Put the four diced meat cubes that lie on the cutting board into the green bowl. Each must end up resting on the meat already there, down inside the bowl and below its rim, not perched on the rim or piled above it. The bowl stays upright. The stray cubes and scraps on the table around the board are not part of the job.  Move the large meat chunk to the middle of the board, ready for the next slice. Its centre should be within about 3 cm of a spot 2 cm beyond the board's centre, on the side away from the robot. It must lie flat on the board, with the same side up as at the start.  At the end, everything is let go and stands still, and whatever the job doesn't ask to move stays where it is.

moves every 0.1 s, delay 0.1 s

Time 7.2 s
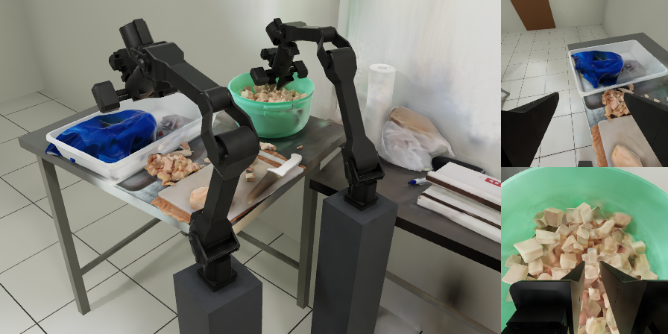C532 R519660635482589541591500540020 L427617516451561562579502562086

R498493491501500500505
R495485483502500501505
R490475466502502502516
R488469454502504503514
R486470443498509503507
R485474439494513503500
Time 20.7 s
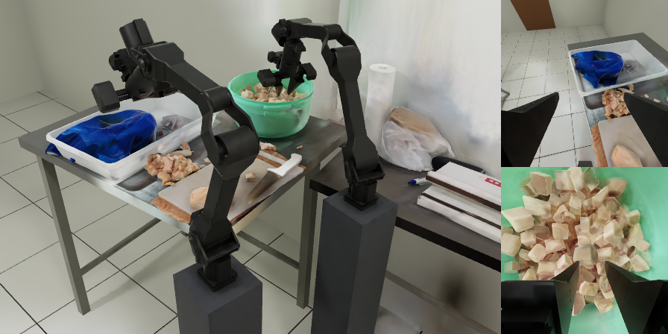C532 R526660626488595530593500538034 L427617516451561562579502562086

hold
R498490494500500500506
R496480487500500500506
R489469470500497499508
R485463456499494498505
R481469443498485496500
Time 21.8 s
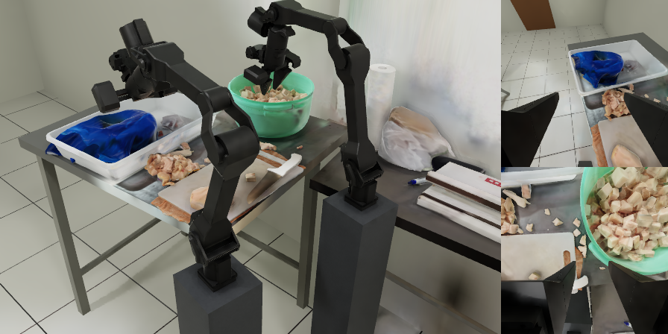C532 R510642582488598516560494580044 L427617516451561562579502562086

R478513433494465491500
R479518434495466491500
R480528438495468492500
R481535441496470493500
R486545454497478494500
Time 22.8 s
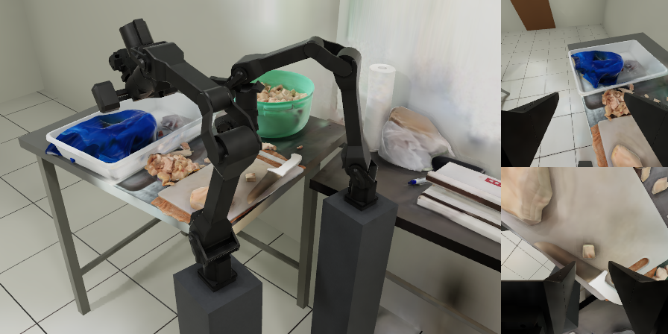C532 R498672539501600500491500600044 L427617516451561562579502562086

hold
hold
hold
hold
R501513499500500500493
R502527499500500500493
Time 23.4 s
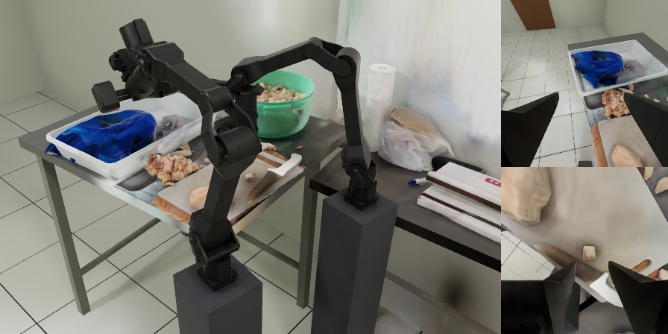C532 R498673539501600500491500600041 L427617516451561562579502562086

R502533499
R502532499499500500505
R501523499
R501516500
R500508500500500500464
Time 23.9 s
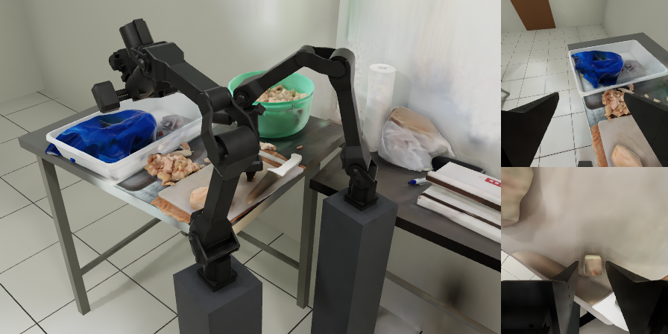C532 R499686538501600499492501600036 L427617516451561562579502562086

R500503500500500500464
R500500500500500500479
R500500500500500500487
R500500500500500500487
R500500500501500500487
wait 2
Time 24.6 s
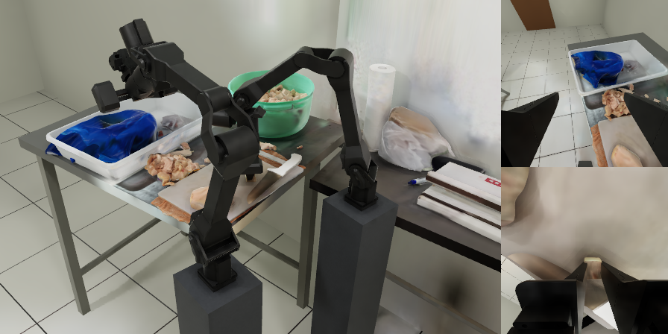C532 R499687538501600500491500600014 L427617516451561562579502562086

hold
hold
R501488501500500499508
R500477502
R500457507500504502500
R502445512501507503500
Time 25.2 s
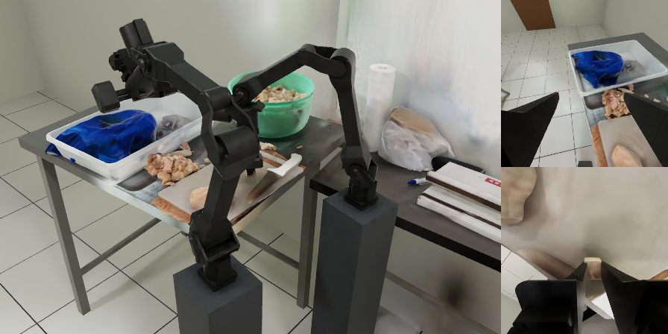C532 R498679539501600500492500600015 L427617516451561562579502562086

R503439524503514505500
R505440532503520506500
R507447544504526508500
R509453551505528508500
R510463557505530509508
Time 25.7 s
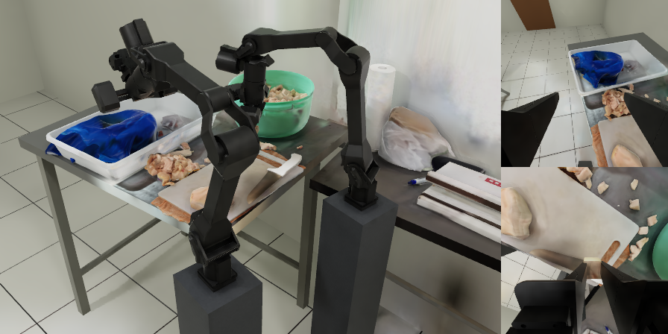C532 R501651558491599507528496596015 L427617516451561562579502562086

R510470562505531510500
R511482566505530509500
R512489567505530509500
R512500568504528508500
R512508568504526508500
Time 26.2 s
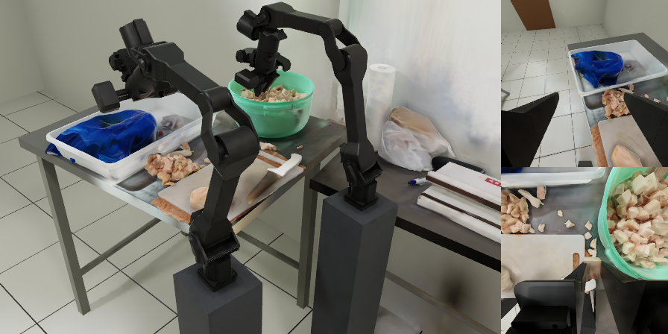C532 R506643591484596521573497568016 L427617516451561562579502562086

R511519562503520506500
R510527556502515505500
R507528539501508502500
R504526526
R501519513
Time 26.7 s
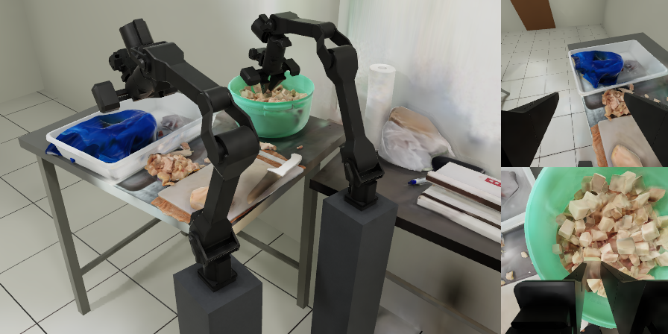C532 R511655615484595528587500550016 L427617516451561562579502562086

R502514509
R501507504
R500502501
hold
hold
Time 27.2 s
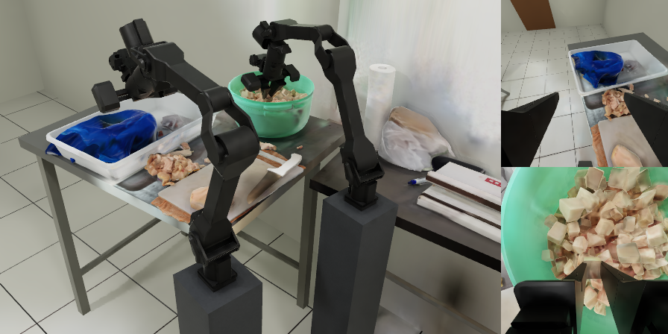C532 R512659617484595528587500550016 L427617516451561562579502562086

hold
R499499500500499500516
R500500500500500500516
R500500501501500500510
hold
hold
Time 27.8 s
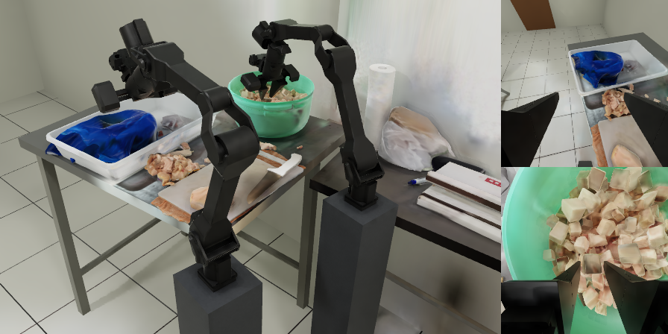C532 R511659617484595528586500551031 L427617516451561562579502562086

hold
hold
R499488495 L509509495498504500464
R499477489 L518517489495509500464
R498465470498506501500 L527527484491517500477
R497459454496512501500 L532531481488522500500
